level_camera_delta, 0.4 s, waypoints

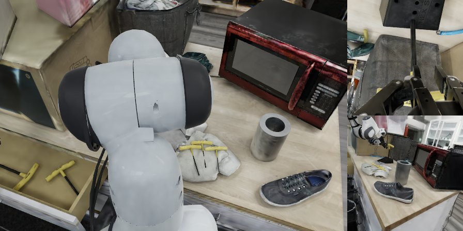R -106 678 807, -7 66 75, -99 1 -10, 27. Camera 854, 0 76 66, 100 1 0

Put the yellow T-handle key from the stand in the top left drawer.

R510516530501501501501
